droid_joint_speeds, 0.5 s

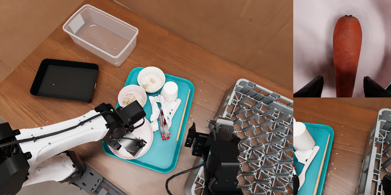R joints 33 76 43 -5 9 5, 346 -63 189, 77 30 -56, 38 -92 2, 88. L joints -19 80 38 -49 -1 74, 185 182 52, -1 1 -100, -100 6 1, 41. Camera 133 27 773, 31 21 -93, 55 -84 -1

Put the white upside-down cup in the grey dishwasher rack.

[-0.01, 0.00, 0.00, 0.00, -0.01, -0.01, 0.00, 0.00, 0.07, -0.08, 0.15, 0.00, 0.00, 0.52]
